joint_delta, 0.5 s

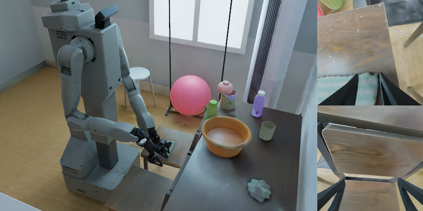R joints 6 -7 0 98 1 -39 -1, 594 -279 322, 80 -8 -60, 1 -99 15, 89. L joints 10 11 -49 -55 39 16 -34, 496 63 31, 58 9 -81, -9 -98 -18, 36. Torso joints -295. Base. Camera 1009 -1389 1530, -31 77 -56, 93 37 0

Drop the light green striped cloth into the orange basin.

L510486494544495476519495 B500500500
